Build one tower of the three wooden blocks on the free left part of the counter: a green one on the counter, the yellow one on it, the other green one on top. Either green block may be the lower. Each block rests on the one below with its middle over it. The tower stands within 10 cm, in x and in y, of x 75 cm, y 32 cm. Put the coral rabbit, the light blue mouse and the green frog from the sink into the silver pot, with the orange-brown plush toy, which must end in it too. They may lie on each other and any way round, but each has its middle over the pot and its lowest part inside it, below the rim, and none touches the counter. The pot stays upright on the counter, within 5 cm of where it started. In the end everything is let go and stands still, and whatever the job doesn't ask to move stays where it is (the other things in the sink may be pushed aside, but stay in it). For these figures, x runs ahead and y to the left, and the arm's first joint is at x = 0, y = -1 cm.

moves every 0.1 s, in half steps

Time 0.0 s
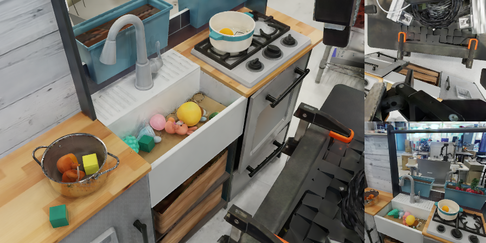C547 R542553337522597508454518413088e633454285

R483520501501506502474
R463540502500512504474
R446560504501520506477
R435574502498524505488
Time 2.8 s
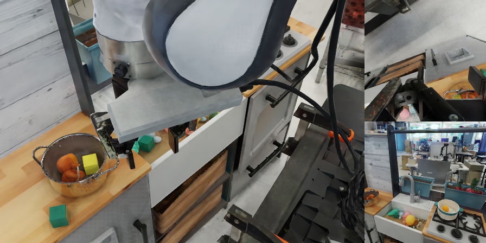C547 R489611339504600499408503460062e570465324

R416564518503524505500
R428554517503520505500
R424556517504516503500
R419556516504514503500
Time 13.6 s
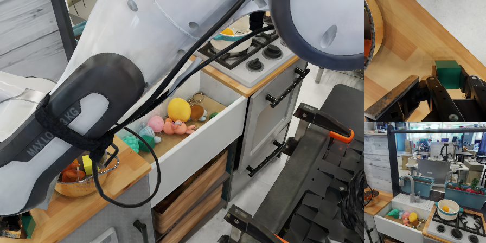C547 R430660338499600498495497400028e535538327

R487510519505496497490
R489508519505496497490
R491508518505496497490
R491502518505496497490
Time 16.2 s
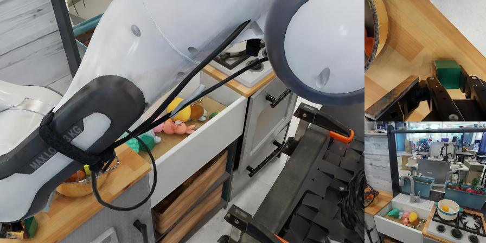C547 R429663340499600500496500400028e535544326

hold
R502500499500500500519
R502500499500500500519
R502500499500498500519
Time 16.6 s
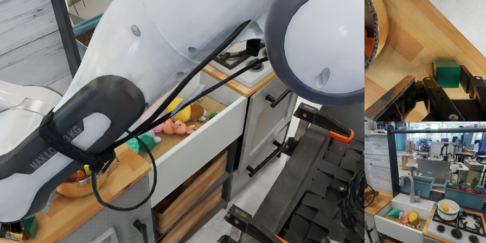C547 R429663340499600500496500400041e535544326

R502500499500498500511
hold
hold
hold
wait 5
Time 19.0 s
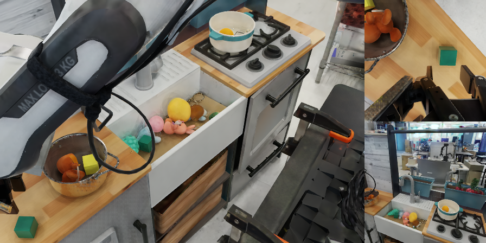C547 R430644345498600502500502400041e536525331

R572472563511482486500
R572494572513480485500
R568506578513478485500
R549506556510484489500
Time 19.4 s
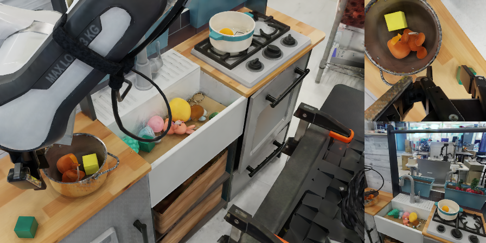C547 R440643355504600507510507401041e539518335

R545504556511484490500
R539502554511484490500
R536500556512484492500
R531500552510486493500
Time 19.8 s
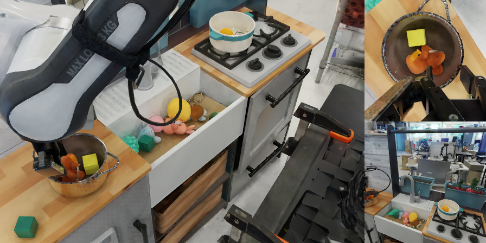C547 R446645363507599512518511402041e540517337

R524500542509490496500
R516498534507492497500
R511498528507492497500
R508498525506492499500
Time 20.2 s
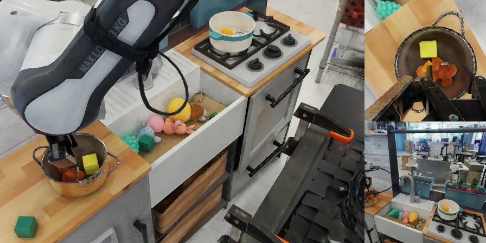C547 R449645368509598515523513403041e541516339

R506498522506494499500
R506498522506494499500
R505498520506494499500
R503498521504494500500
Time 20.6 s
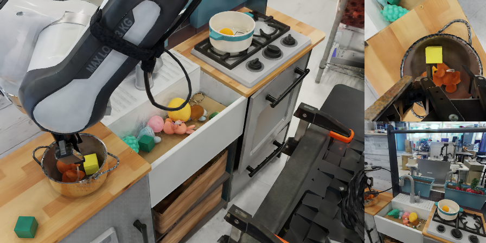C547 R451645371510598517526514404041e541515339

R501498517
R497496512
R495496509
R494496505
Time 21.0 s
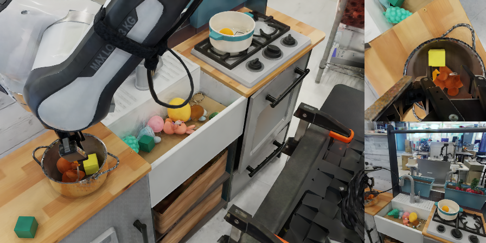C547 R452646372510598517527514405041e542515340

R493496503
R491496504
R493496503
R495498503
R496500502
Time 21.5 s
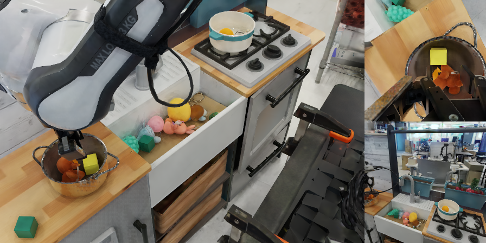C547 R452645373509598518527515405041e542515339

hold
hold
hold
hold
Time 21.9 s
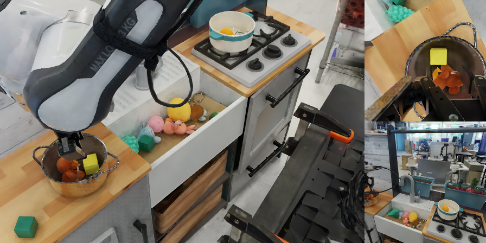C547 R452645373509598519528516405041e541515339

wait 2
R496524506500498500500
R497546512
R497546512
R495560513
R493562512
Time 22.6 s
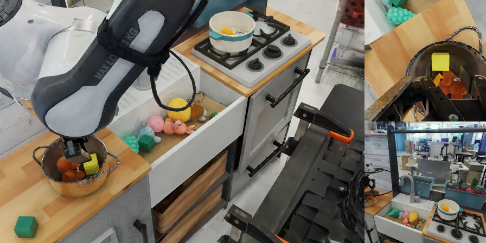C547 R453650374510598519528516405041e541517339

R490560511500496500500
R489556510
R489550510
R488544508
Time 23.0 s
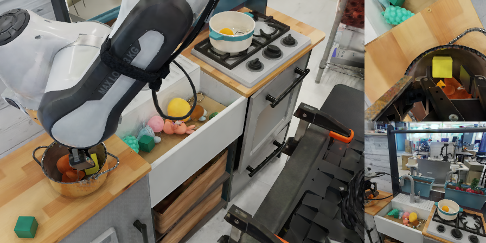C547 R454656375510598519529515405041e540522340

R489540510
R489536510
R490532507
R494532505
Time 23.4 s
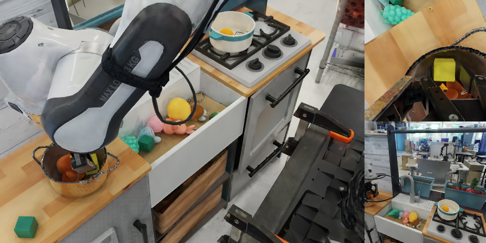C547 R454658376510598519529515406041e540525340

R499530503
R498526501
R496522502
R495518503
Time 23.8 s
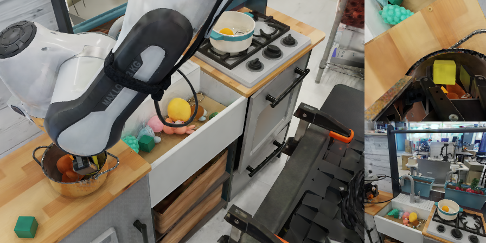C547 R454660376510598519529516406041e540526340

R495516503
R495516503
R495516503
R496516500
R497516499
R499514498
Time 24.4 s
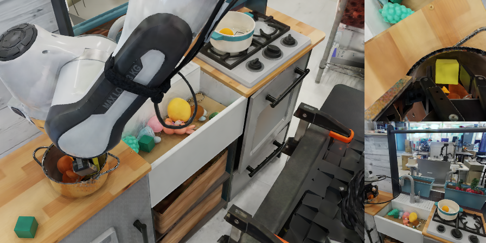C547 R454662376509598519529516406041e540528340

R499508498
hold
R497492499
R497492499
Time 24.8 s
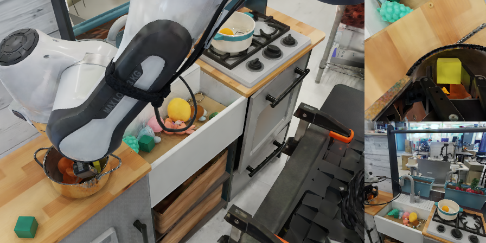C547 R453663376509598519530516406041e540529339

R500492500
R502494499
R504494498
R504496498
R504496498
R504496498
R504496498
R504496498
R504496498
R504496498
R504496498
R505496497
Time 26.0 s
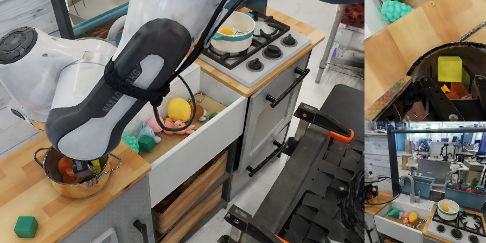C547 R453662376509598519530516406041e540529339

R505498497
R504498498
R504500498
R504500498498500501460
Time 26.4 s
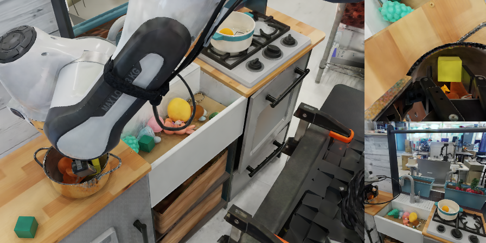C547 R453662376509598519530516406040e540529340

R504500498498500501460
R502500499498500501463
R502500499500500500470
R499500498500500500470
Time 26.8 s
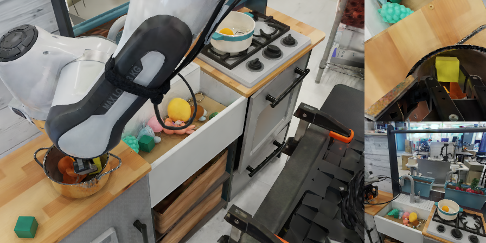C547 R454662376509598519530515406030e540529340

R497500499501500502470
hold
hold
hold
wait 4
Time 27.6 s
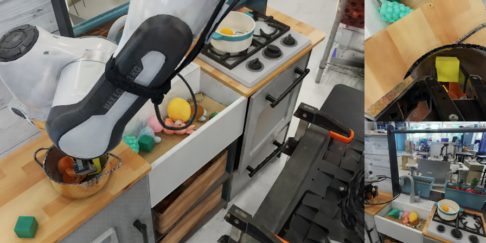C547 R453662376509598519530515406030e540528340

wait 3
R502480499
R500456496
R500418491
R499386485
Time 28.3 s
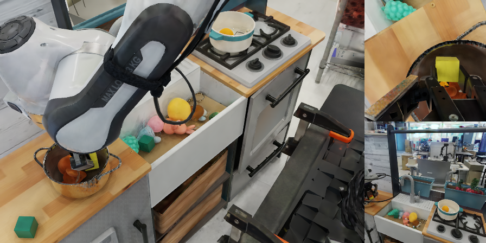C547 R452656376507598520530516406030e540524340

R485378459497508499490
R474382432496516500490
R467420412495522498490
R461458404493524499490
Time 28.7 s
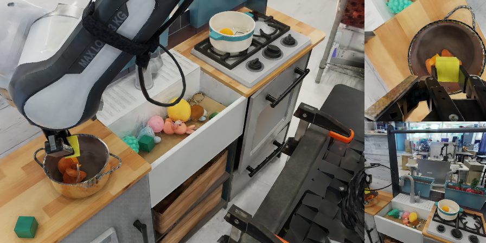C547 R446640369506598518524517404030e540513337

R458488407493524499490
R454504413493524499490
R445506422493526499490
R437508428494526501490
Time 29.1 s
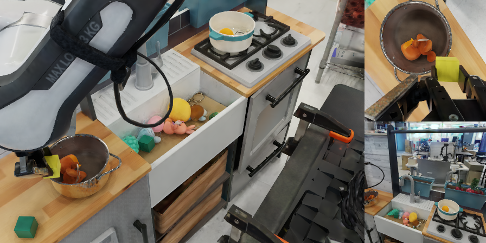C547 R440638355507599516514515402030e538513331

R432518426492528502490
R429526425493528503490
R434530432493528503490
R445550446494522501490
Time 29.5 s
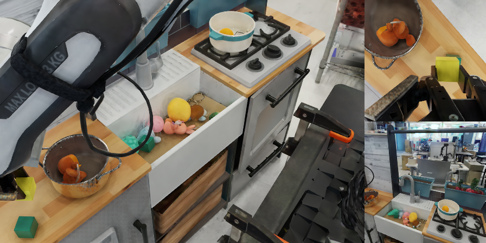C547 R432639344506599513503513401030e535520325

R459562464494516501490
R467568478495512498490
R478558491495510498490
R483550497497508499490
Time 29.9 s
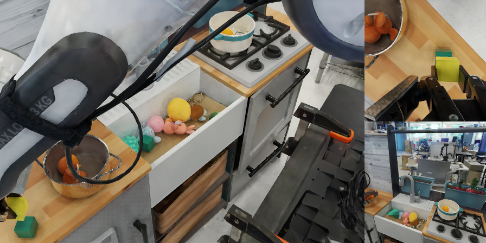C547 R429646340506599512499512401030e533529322

R487544502497508499490
R492538502497506499490
R495534503496506497490
R496534502496506497490
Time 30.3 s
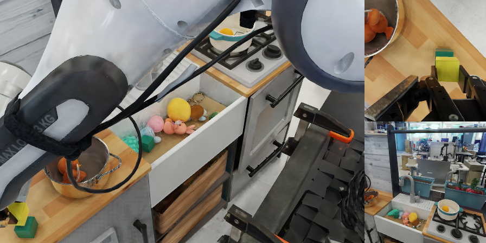C547 R428650340505599511498512401030e533535321

R496532502496506497490
R502530499
R505528497
R505522497
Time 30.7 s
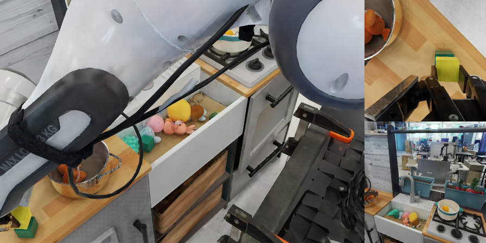C547 R428653340506599511498511401030e533537321

R502516499
R500512500
R500512500
R500512500
R500512500
R498510501
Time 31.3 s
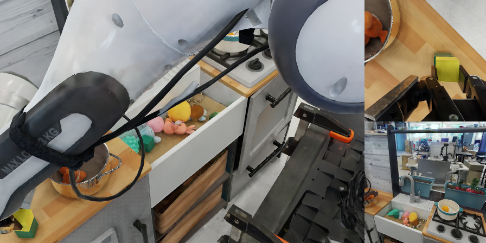C547 R429654339507599510497511401030e533538321

R497504504
R495500503
R494496501
R497496499
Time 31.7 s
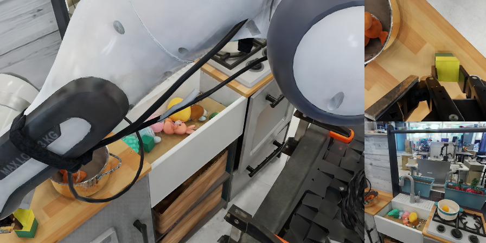C547 R429655340507599510496510401030e533541320

hold
hold
hold
hold
hold
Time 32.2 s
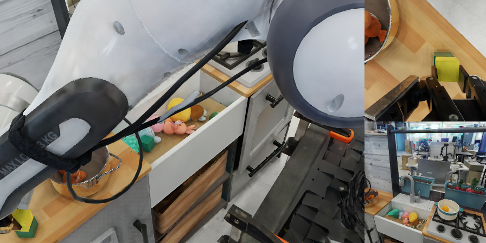C547 R428655340507599510496510401030e533541320

R503498501500498500518
R503498501500498500518
R503498501500498500518
R503498501500498500510
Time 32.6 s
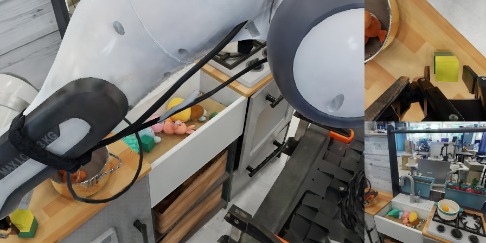C547 R428655340507599510496510401048e533541320

hold
hold
hold
hold
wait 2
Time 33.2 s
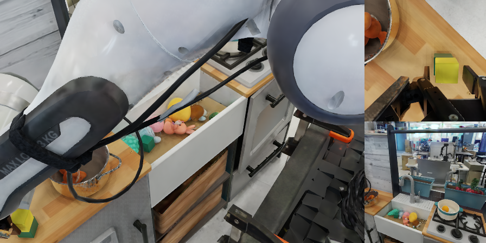C547 R429655340507599510496510401048e533540321

hold
hold
hold
hold
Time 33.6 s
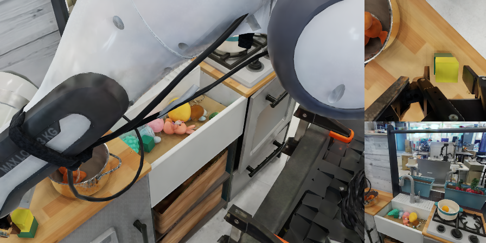C547 R429654340507599510497510401048e533539321

hold
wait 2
R500474500
R503448501
R518410514500502500500
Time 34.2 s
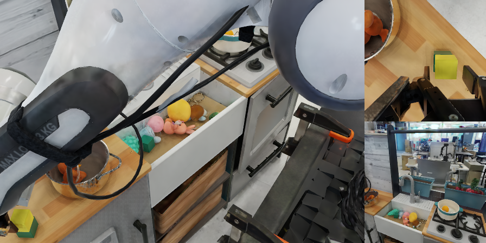C547 R428651340506599509497510401048e533536322

R533382528500504500500
R555404551498510501500
R573438565498512501500
R583476571497516504500
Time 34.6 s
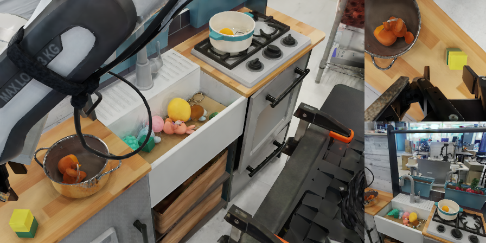C547 R432638348504600509495509401048e535520328

R572498552498514501500
R568506550497514504500
R564504549497514504500
R563502558498516505500
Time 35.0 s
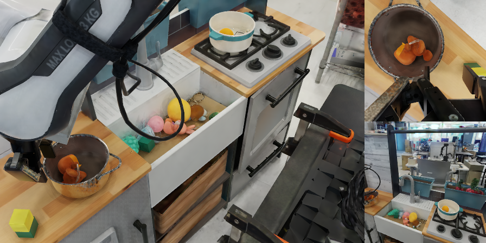C547 R442640357502600507490507401048e540512335

R552498553499514503500
R552496557500516504500
R551496560498516505500
R556498566498516505500
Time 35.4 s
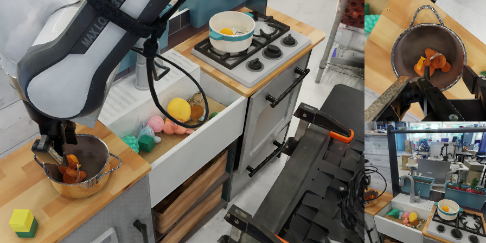C547 R449640366500600506484505401048e544508340

R547498557498514505500
R549502561498514505500
R550506563498512505500
R552510568496512506500
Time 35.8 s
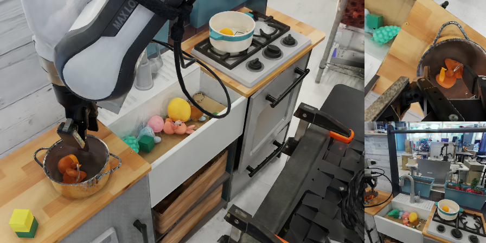C547 R457642376498600505478504402048e548506346

R543508557497510504500
R544514559495512504500
R542520560496512506500
R544528565496514506500
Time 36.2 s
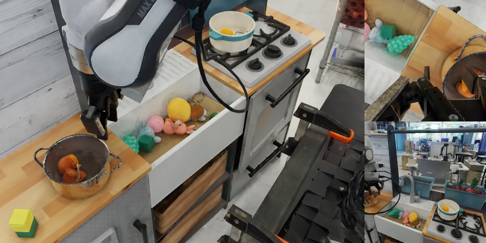C547 R465644385496600503473502404048e552506351

R536524556496512506500
R534534557496512506500
R531546556497512508500
R533558560495514509500
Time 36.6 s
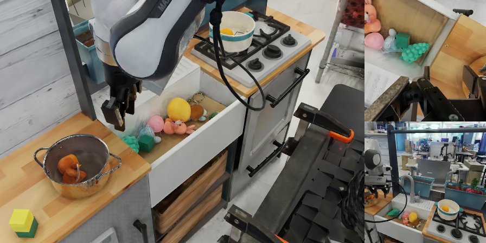C547 R472648393493600502468500405048e556506355

R524556551496512506500
R526560554496512506500
R521560554497510508500
R516558557497510508500
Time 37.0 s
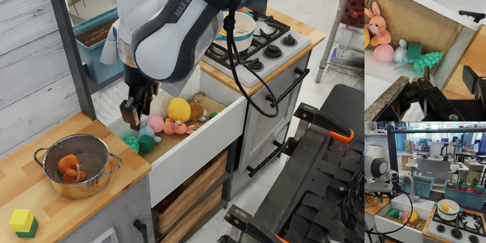C547 R479654399491600501464498407048e559510360

R511554555499510507500
R503546547498510505500
R495540540498508505500
R492536535498506505500
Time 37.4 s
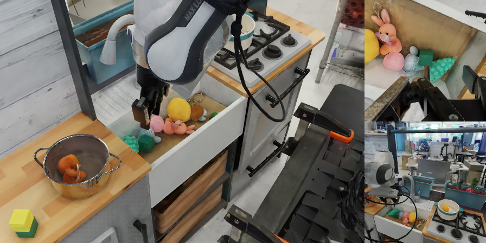C547 R483659404490599500461496408048e561514363

R489532532498506505500
R490530529498506505500
R490530529498506505500
R489530528498506505500
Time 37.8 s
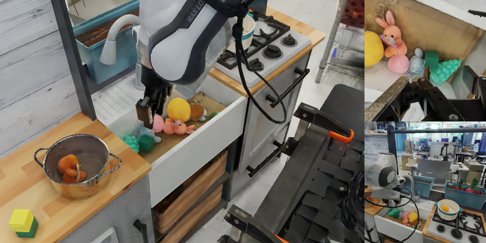C547 R485661407489599500460496408048e562516364

R489530528498506505500
R488528526498506505500
R484524521500504504500
R482520518500504504500
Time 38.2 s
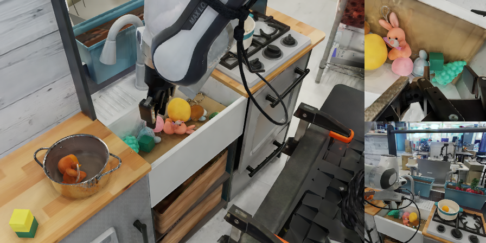C547 R486663408489599500459496409048e562518365

R480516514
R480516514
R480514514
R480516514
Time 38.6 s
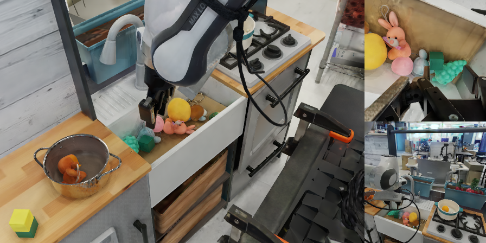C547 R485664409488599500458495409048e562519365

R482514513
R485510511
R489504510
R494498505
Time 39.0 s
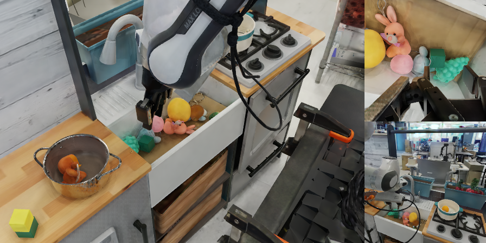C547 R483666410486599500458494410048e562522365

R497496504
R503496501
R506496499
R508498498
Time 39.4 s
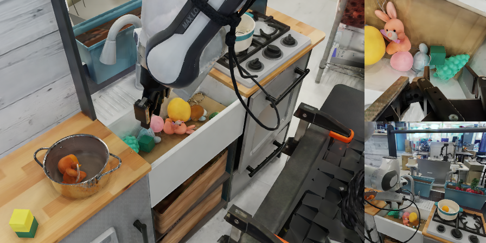C547 R482665410486599501458495410048e561522365

R508498498
R508498498
R508498498
R508498498
R506498499
R504496498
R504496498
R504496498
R502496499
R502496499
R502496499
R501518497500502504500
R500542496501506511500
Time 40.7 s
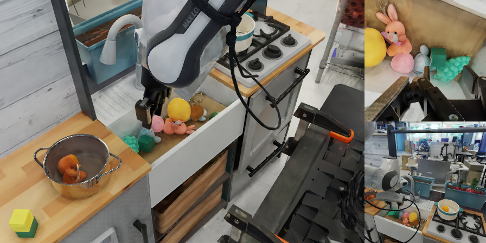C547 R483666410487599500457495410048e562523365

R498566496500508513500
R491582500501510517500
R488572503501508515500
R480568509502506514500
